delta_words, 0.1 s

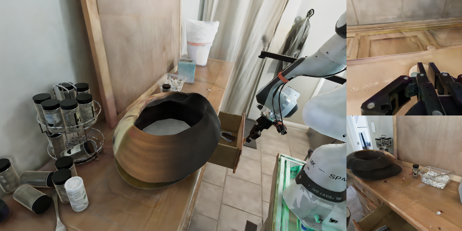R 471 676 864, -39 92 -2, -33 -16 -93, 12. Camera 789, 3 53 85, 100 -6 0

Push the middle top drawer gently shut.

R left 48 down 4 away 19 tipaway 1 cw 1 tipleft 5 open 1
